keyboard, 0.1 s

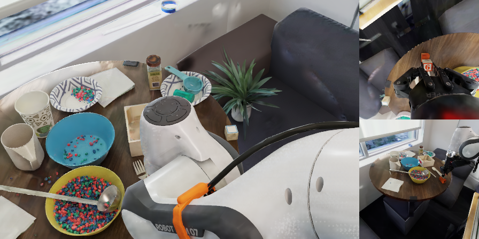R -25 718 358, 0 100 0, -98 0 -20, 30. Camera 787, -1 74 67, 100 2 0

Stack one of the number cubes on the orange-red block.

> x30
